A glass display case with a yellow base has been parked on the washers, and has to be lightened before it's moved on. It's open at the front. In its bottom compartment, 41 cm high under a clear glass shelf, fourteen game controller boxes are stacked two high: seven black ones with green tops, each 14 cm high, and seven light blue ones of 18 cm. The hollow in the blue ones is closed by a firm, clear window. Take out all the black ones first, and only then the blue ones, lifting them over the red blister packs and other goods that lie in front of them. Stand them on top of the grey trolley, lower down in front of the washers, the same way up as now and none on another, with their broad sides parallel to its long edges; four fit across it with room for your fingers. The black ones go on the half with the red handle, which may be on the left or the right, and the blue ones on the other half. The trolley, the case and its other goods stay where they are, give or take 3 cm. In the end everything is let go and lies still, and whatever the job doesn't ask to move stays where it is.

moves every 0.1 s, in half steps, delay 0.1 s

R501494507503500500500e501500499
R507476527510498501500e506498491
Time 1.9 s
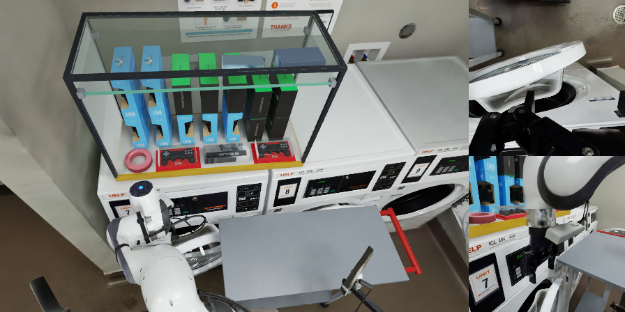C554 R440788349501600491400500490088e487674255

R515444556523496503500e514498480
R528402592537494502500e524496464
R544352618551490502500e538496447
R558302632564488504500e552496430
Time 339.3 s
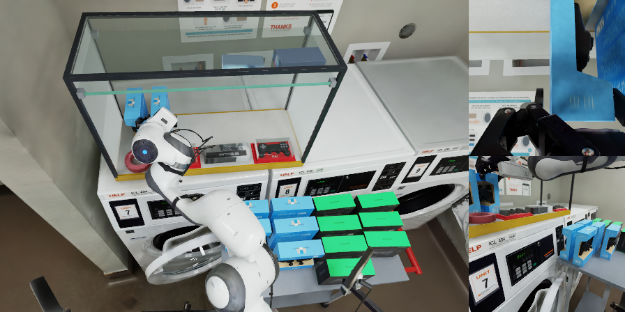C554 R439710441491552585401501489071e516692294

hold
R500494497
R500494497500500497460
R501496496500500497460
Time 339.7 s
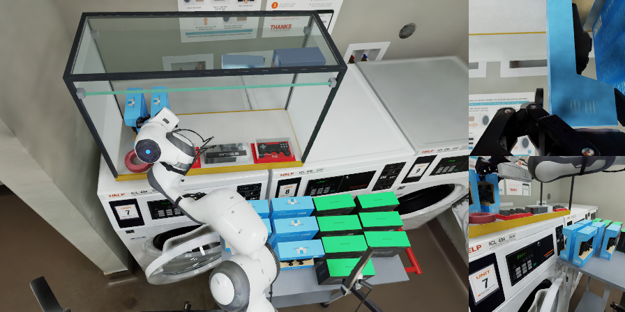C554 R438710442489551585401498488071e518694296

R503500497500500497460
R504502499500500497460
R504502499500500497460
R504502499500500497460
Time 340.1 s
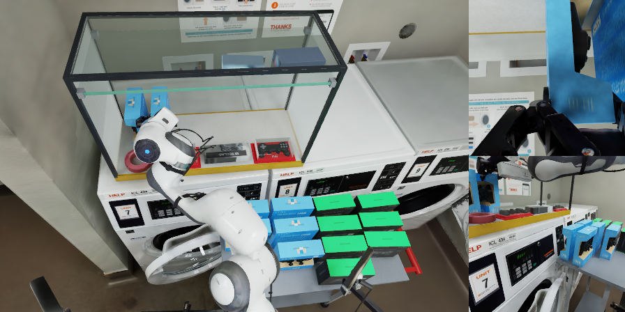C554 R438710442489552585401498488056e518693296

R504502499
R504502499
R504502499
R504502499
R504502499
R504502499
R504502499
R504502499
R504502499
R504502499
R504502499
R504502499
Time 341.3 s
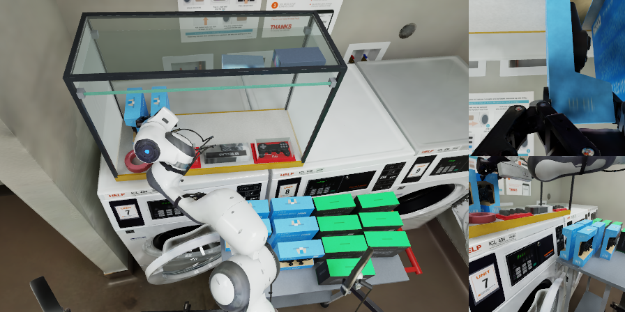C554 R438710442489552585401499488056e518693296

hold
hold
hold
hold
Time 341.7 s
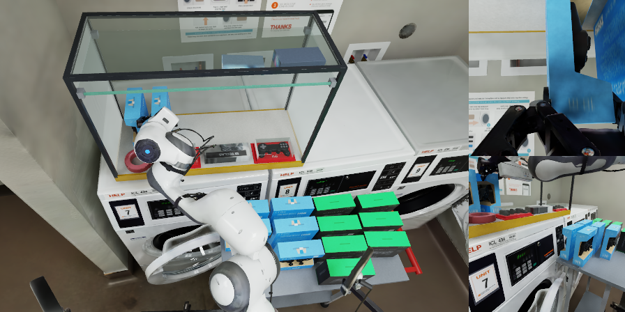C554 R439710442489551585401500488056e518693296

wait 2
R499492499
R499480499
R499462499
R497442500
R496420499
R493402496
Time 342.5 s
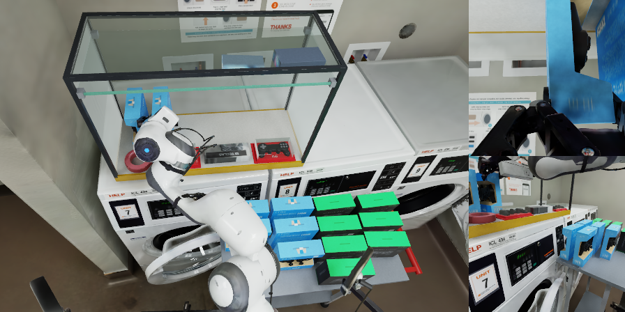C554 R440709441491553585401501488056e517692295

R494406480
R495418465
R499436441
R505450421
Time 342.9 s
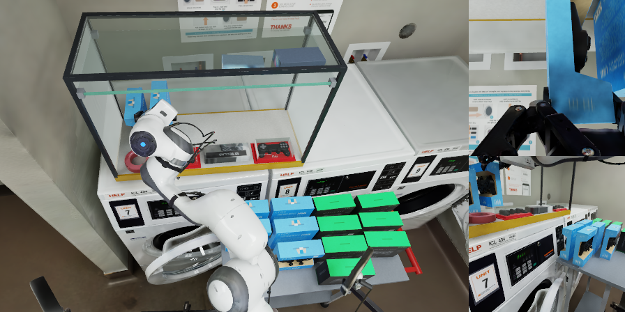C554 R440699438491552585401501489056e517691292

R505464418
R506470411501502501490
R506472408501506504490
R503468402501508507490
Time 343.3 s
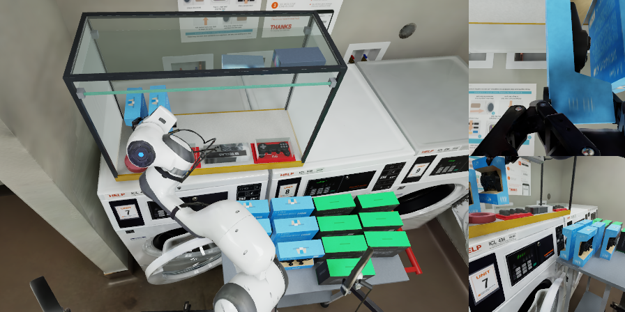C554 R441696427491553584401503488056e521687283

R501466422503506508490
R502462421503508508490
R503458419503512508490
R506452408503514511490
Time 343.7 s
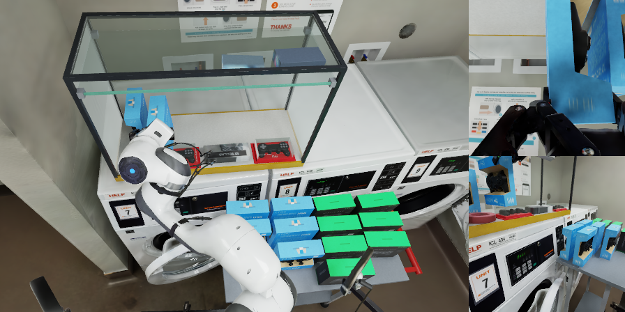C554 R442697414496554584400505492056e524684274

R502448424504510513490
R503444419504514513490
R508442415503520514490e524500459
R509438402503524514490
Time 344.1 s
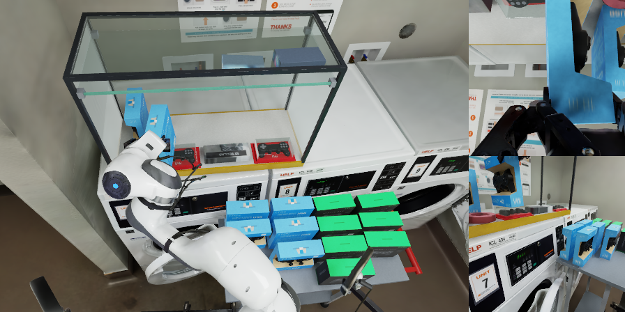C554 R443697403504555583400507501056e525682267

R505438418504518516490
R508440415504522516490
R512444414504528516490
R513446415504530516490
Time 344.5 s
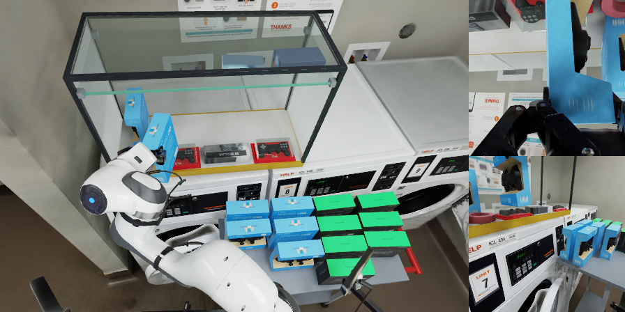C554 R443695391515556582401507513056e524681262

R512448408504534516490
R515452405504540516490
R512454422506534514490
R515464425507536513490
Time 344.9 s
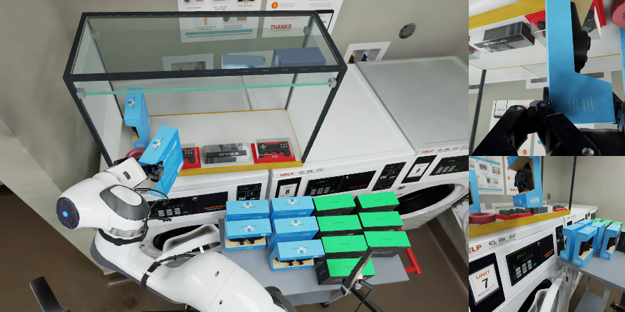C554 R446694377529558576405506531056e523680258

R518474425509538511490
R519476429509536511490
R522484426509536511490
R523490425509534511490
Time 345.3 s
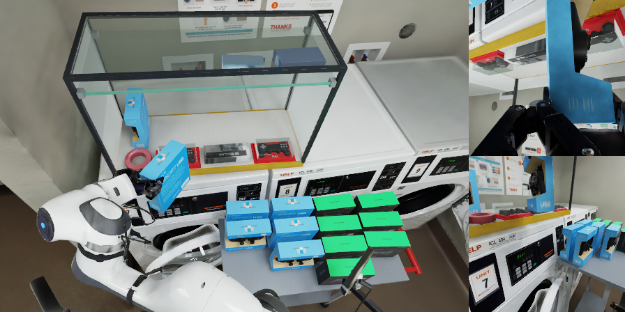C554 R449697366543558570413507548056e519678256

R529498422509536511490
R532504422510534513490
R533508423510534513490
R533512423510534513490
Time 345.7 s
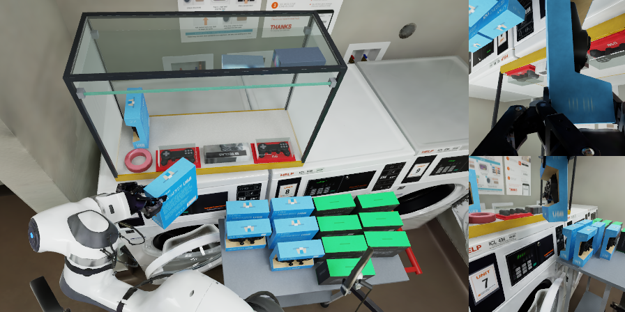C554 R453703355555558560423507563056e517677254

R526500442510526513490
R528502443511524511490
R531506440510524513490
R536514432510528513490
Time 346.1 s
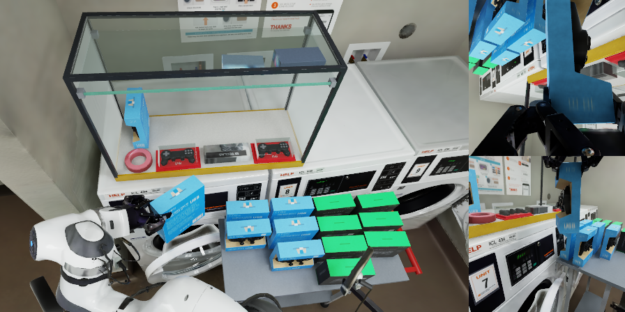C554 R458711346563558552433507574056e517677252

R528504443510522513490
R532506445510522513490
R536510443510522513490
R543518436510526515490
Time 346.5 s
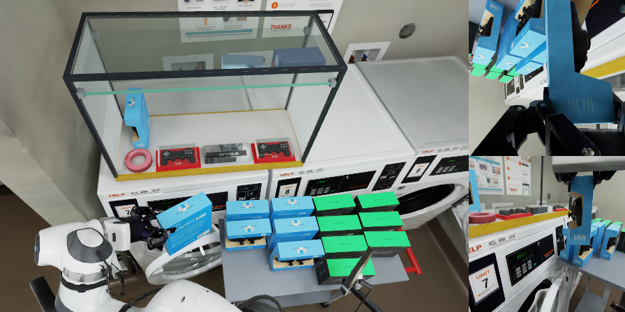C554 R463718338570557543444508582056e517677251

R535508447510520515490
R538512447510520515490e545514474
R543516447510520515490e551516471
R550524440511522517490
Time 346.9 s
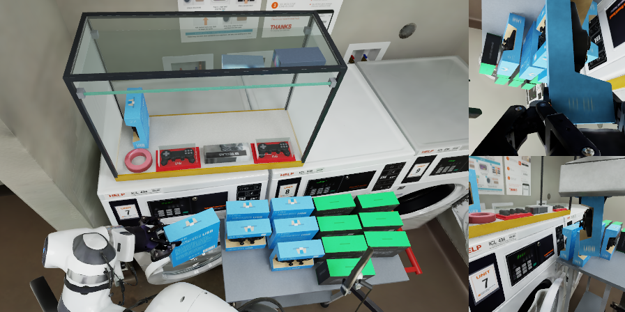C554 R468726331575558533455508589056e518677250

R542512452513518515490
R548516457513518515490
R553520460513518513490
R562528460513520513490
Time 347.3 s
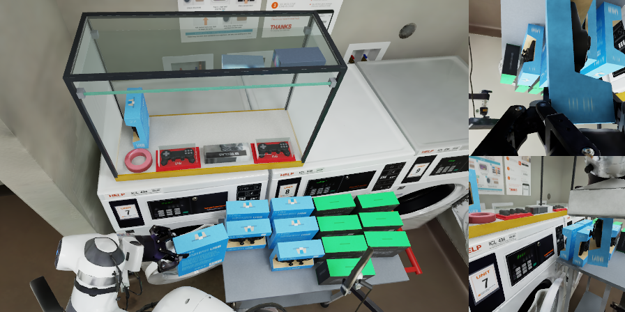C554 R475733324578558525465507593056e520678247

R546514470511514514490
R549516484513512513490
R554518497513512513490
R565528505513514510490
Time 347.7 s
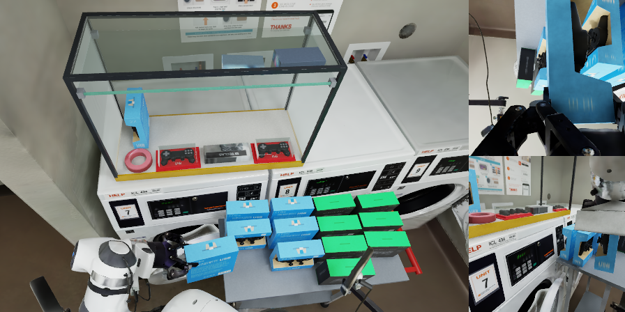C554 R483740320581556518474507596056e523679245

R548518508514508511490
R550518521516506507490
R551516533517504505490
R561520543520504503490
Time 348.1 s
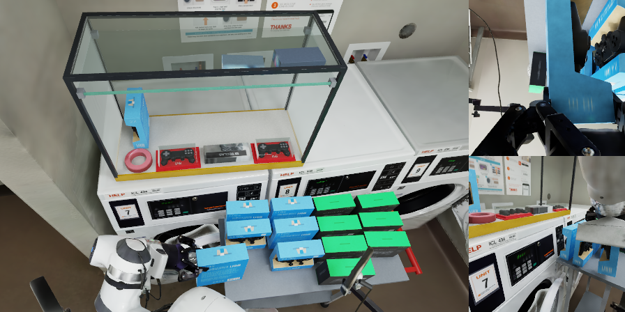C554 R492748319583556510482509598056e525680244

R548510539518502504490
R550512541518502504490
R551512545520502503490
R544508546520500503490
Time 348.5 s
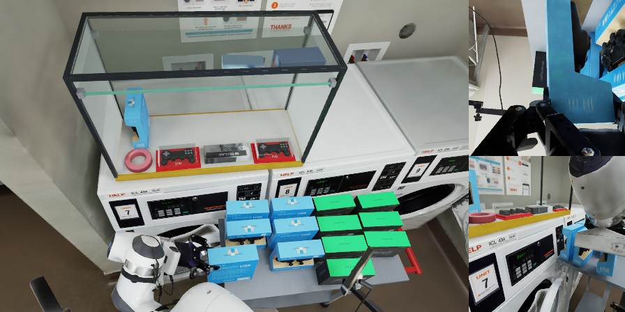C554 R501755322585553507486509599056e526680244

R546510548520500503490
R540508545517498503490
R532502545517498503490
R526498542517498503490
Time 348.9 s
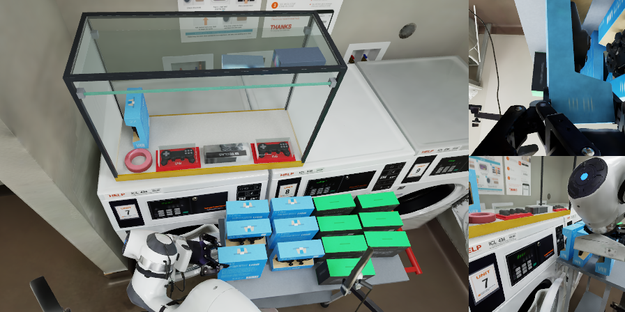C554 R509761326585552505489508599056e527681244

R520492542518496501490
R515490542518496501490
R510486541518496501490
R505482538517496503490
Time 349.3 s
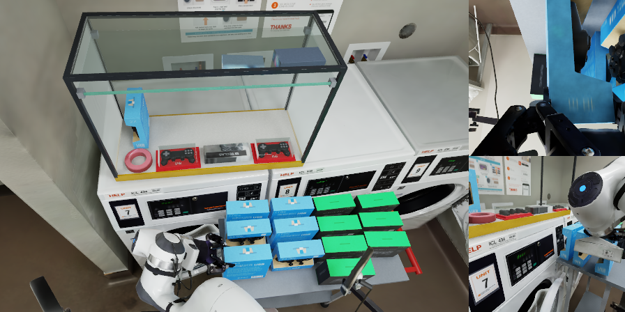C554 R514764327586552504490508599056e527681244

R502480538517496503490
R502480538518494501490
R503480540518494501490
R505482541517494500490e506504491
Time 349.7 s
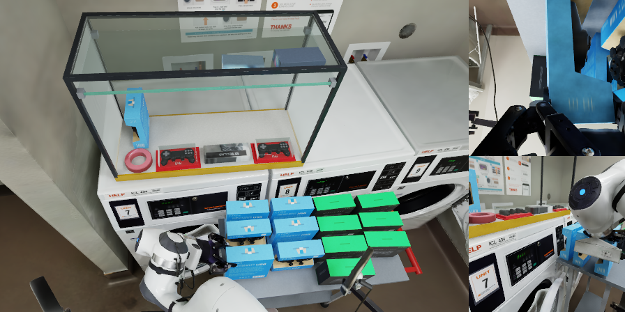C554 R516766328586552504491508599056e528681244

R502480538516496501490e506502491
R498476537516496501490
R495472537517494500490
R492470537517494500490
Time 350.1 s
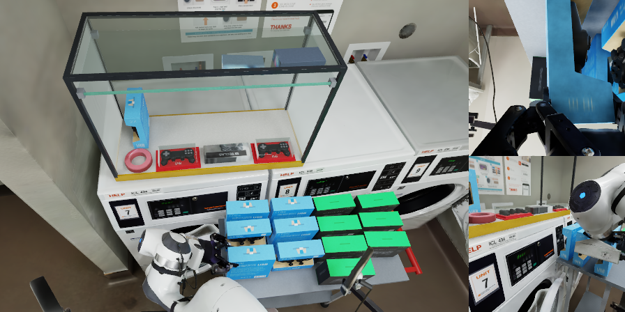C554 R517768328585552504491508599056e527681243

R492468537517494500490
R490472530514496503490
R489476520510498504490
R492482511506498503490
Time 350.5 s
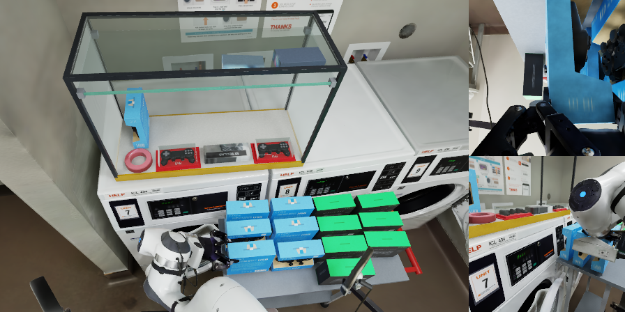C554 R517765332586551508489503599056e527681243

R494490503
R499496499
R500500494
R500500494
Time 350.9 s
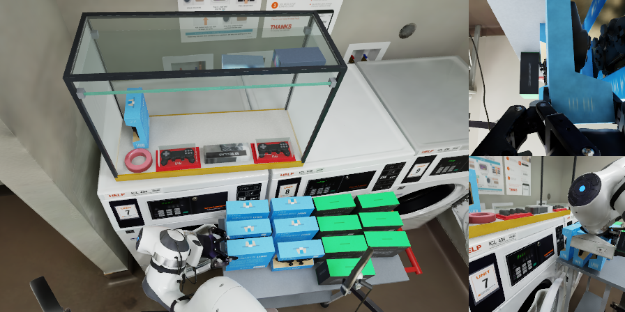C554 R516764333585551510489501599056e527681243

R503500494
R503502494
R503502494
R503504494
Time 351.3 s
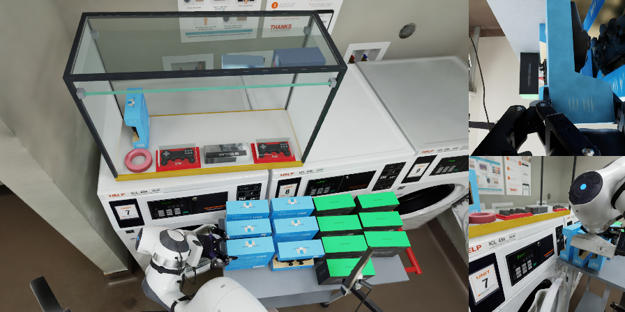C554 R516763333585552510488500599056e528681243

R503504497
R503504497
hold
hold
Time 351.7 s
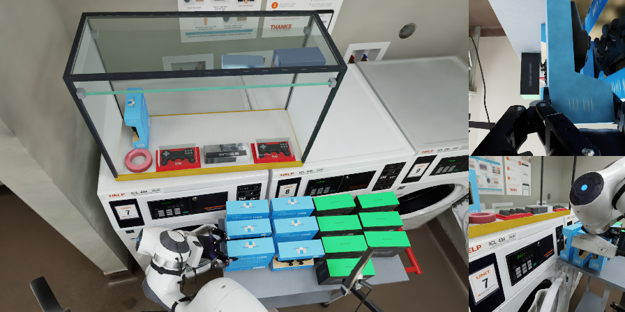C554 R516764333585551510488501599056e528681243

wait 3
R501508501
R501516501
R501516501
R501520501
R499522504
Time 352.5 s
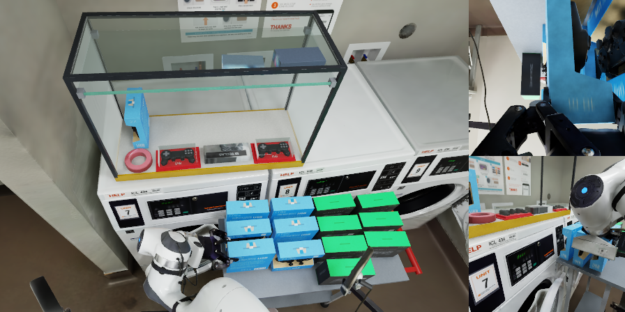C554 R517765332585551509488502599056e529682243

R499524504
R499524504
R499524504
R497518506
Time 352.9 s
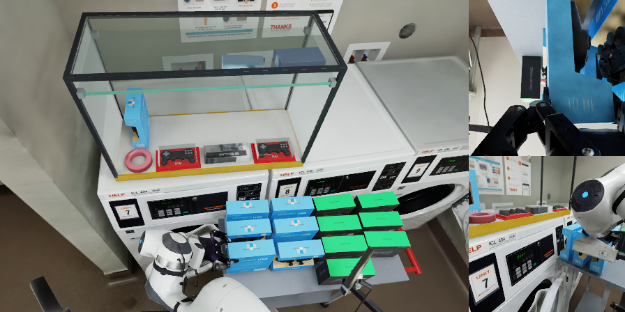C554 R517767332585552509488502599056e529682243

R497514506
R496510507
R496508507
R496506507
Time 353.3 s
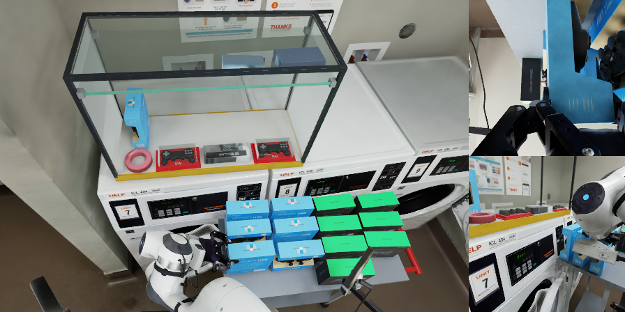C554 R517768332585552510488501599056e529682243

R496506507
R497506506
R497506506
R497506506
R499506504
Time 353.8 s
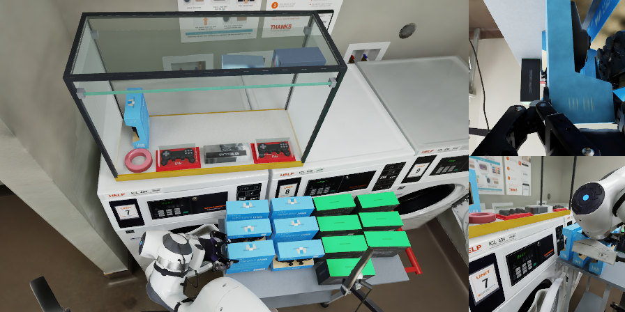C554 R517769332585552510488500599056e529682244

R500504503
hold
hold
hold
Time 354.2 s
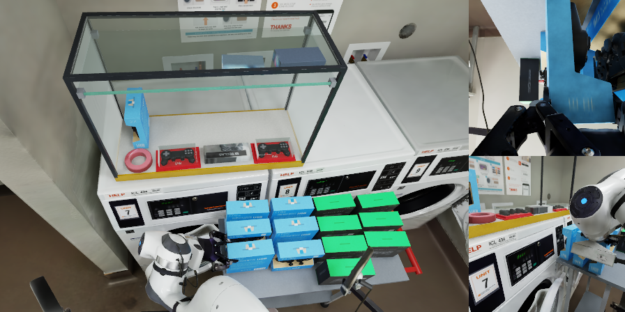C554 R517769333585551510488500599056e527681244

hold
hold
hold
hold
hold
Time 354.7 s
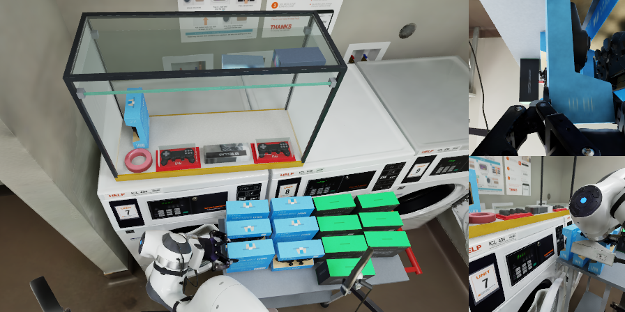C554 R517769333585551510488500599056e527681244

hold
hold
R500500497499500501515
R500500497499500501515
R500500497499500501515
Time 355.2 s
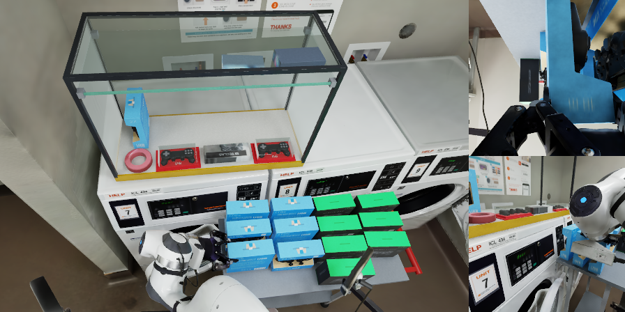C554 R517769333585551510488500599058e527681244

R500500497499500501512
hold
R497500497
R497500497
R497500497
R497500497
R497500497
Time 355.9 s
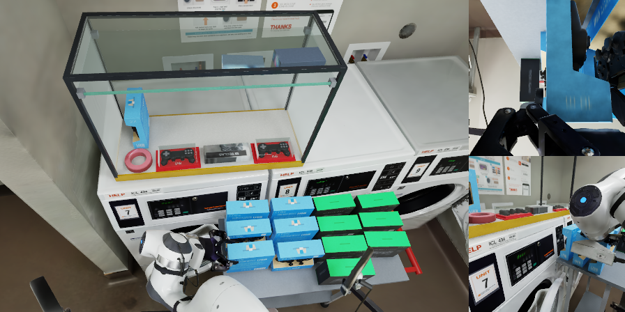C554 R517769333585551510488500599071e527681244

R497500497
R491496497
R486494497
R483490497
R480486497
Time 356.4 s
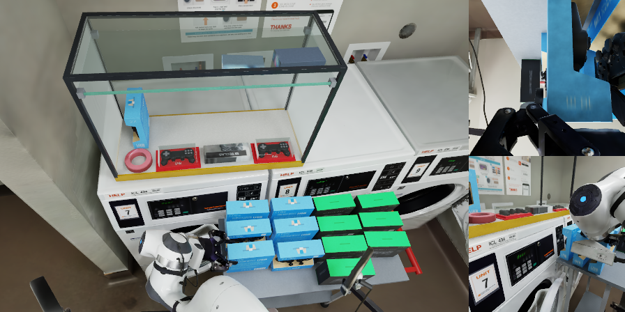C554 R517769333585552509489501599071e527681244

R477484497
R477484497
R477482495
R477480495
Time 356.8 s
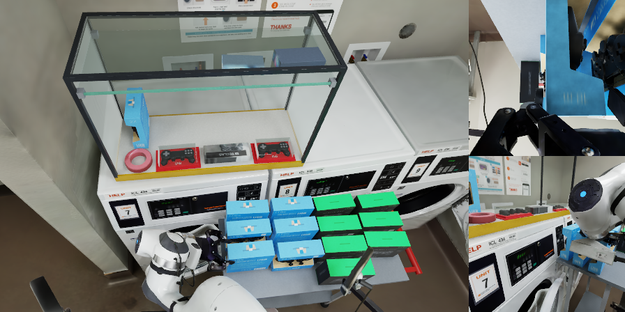C554 R514768333584553510488500599071e527681244

R477480495
R476478496
R472476495500502494500
R467474496500502494500
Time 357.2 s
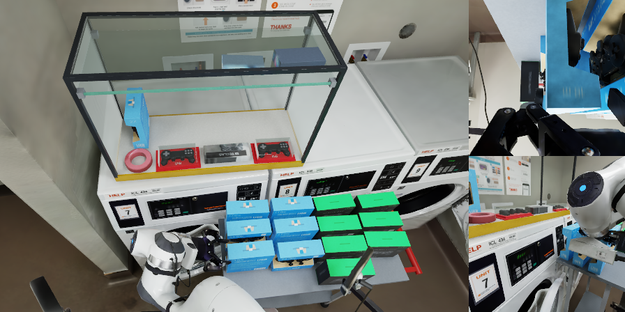C554 R510766332584554510488500599071e526680245

R459464493501498493500
R449454492500496492500
R442430488500484492500
R435412486499472493500
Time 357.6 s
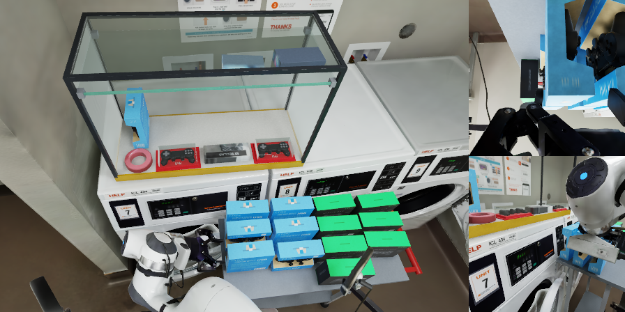C554 R504761331583554512485500599071e526680245

R435400489501460496500
R439396491500452500500
R448400502501448504500
R455404517501444507500
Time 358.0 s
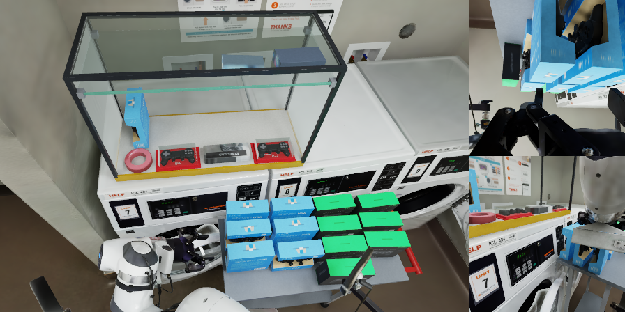C554 R493747330581552527467502594071e529682243

R458410537503442506500
R457416550504442504500
R451424564504440504500
R443428573504440504500
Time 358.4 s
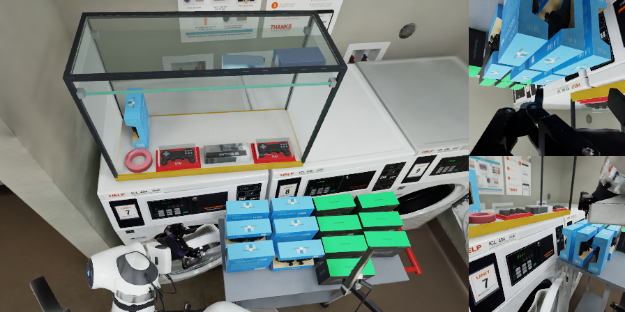C554 R485734334569555548442502581071e540688242

R444436577503442503500
R444442580503446503500
R455456568501456501500e533526521
R454460570501460501500e526520525
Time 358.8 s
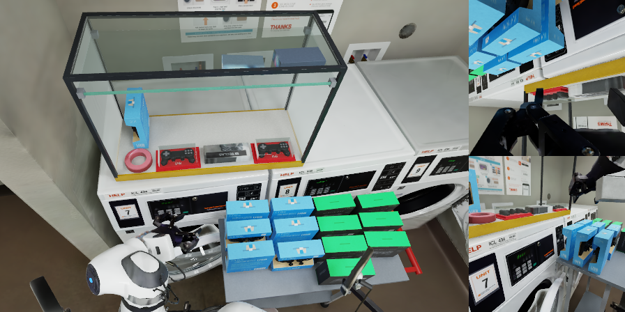C554 R477725344552556564422501562071e546693243

R451460573503460500500
R453460574504462499500
R448462578504460499500
R446464581504460501500
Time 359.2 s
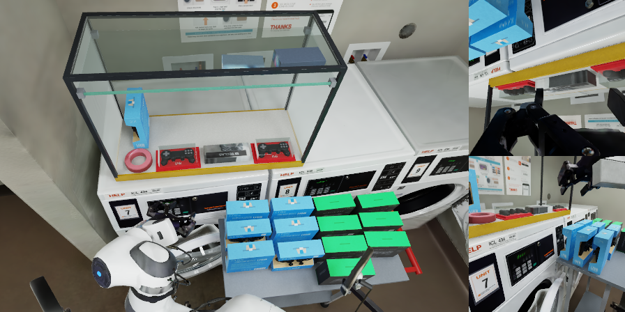C554 R471720353538557572411501546071e548694246

R444464583504460501500
R441466583503460500500
R440466584504462499500
R437466584504462499500
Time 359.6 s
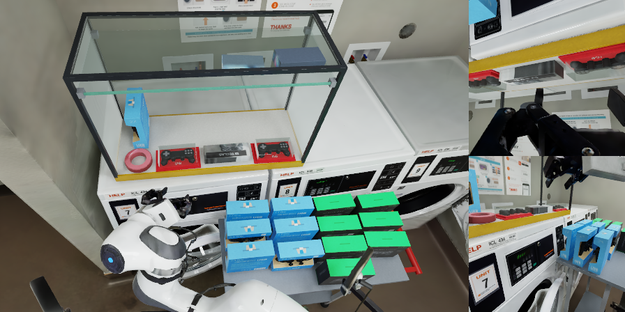C554 R463715365523558578404500528071e549695251

R448474567504470499500
R446476570506474497500e485492544
R440474573506474497500e476486547
R434472581507472496500
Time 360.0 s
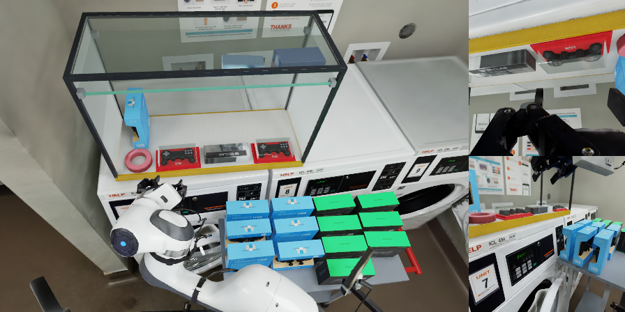C554 R457711374509558581401498513071e550696258

R443476573507480496500
R438476574508482494500
R431474576508482494500
R424472583510480493500
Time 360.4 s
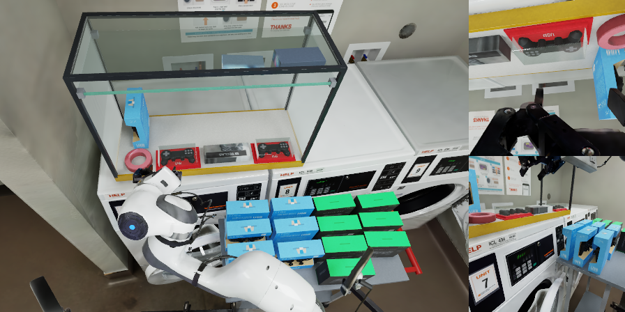C554 R450708384498558582400497500071e548696264

R436476571508486491500
R434474573510488493500
R430470574510490493500
R423468579510488493500
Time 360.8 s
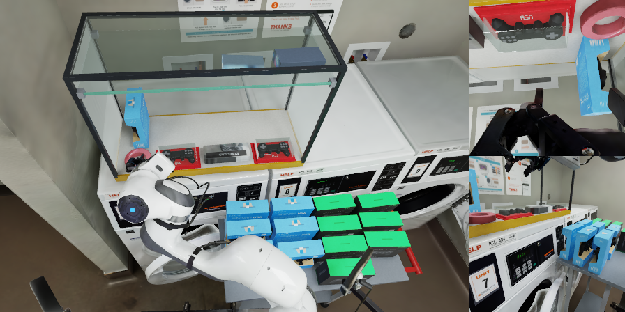C554 R442706393491557582400496492071e542694271

R434472567510490493500
R433470569510492493500
R430468569510494493500e417468536
R424466574511494494500e408468539
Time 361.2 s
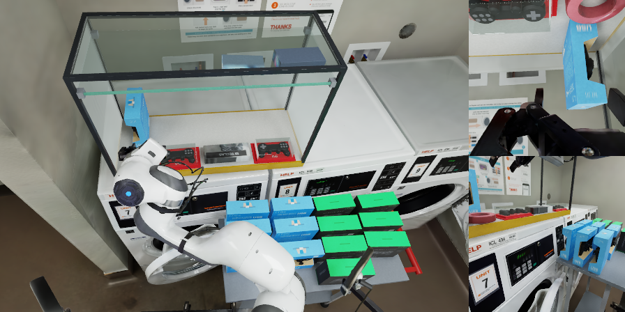C554 R434703402486556582401497486071e535692278

R438472557508496494500
R440476559508498494500
R443480556506498494500
R448484550504498496500
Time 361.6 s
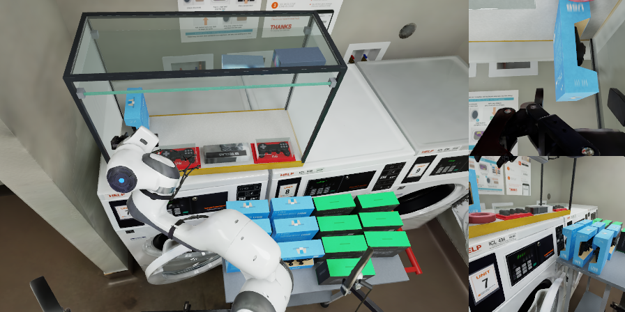C554 R426700411484553583401498483071e527690284

R452490549
R459492541
R465494536
R471494527
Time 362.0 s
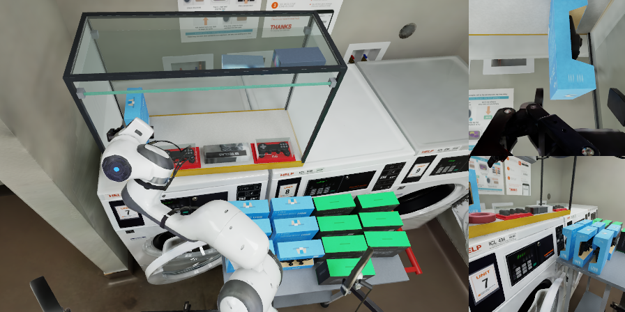C554 R421700419484553583402498483071e520690289

R473494521
R478494517
R479496516504498496500
R479496516504498496500
